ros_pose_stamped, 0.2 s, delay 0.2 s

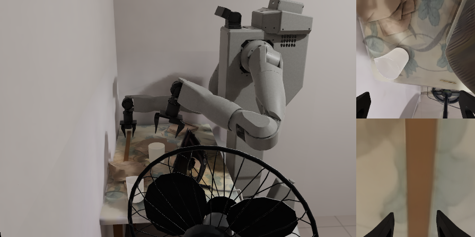R 624 -377 18, 0 3 -100, 100 0 0, 43. L 439 244 280, 26 0 -97, -96 10 -26, 89. Camera 551 1733 893, -10 -93 -34, -99 11 0
right_pose: {position: {x: 0.6245, y: -0.3772, z: 0.0183}, orientation: {x: -0.708, y: -0.706, z: -0.011, w: 0.012}}
right_gripper: {position: 0.0429}
left_pose: {position: {x: 0.4391, y: 0.2438, z: 0.2797}, orientation: {x: -0.666, y: 0.734, z: -0.090, w: 0.097}}
left_gripper: {position: 0.0890}

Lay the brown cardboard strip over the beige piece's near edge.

right_pose: {position: {x: 0.6247, y: -0.3828, z: 0.0084}, orientation: {x: -0.715, y: -0.699, z: -0.010, w: 0.013}}
right_gripper: {position: 0.0441}
left_gripper: {position: 0.0888}
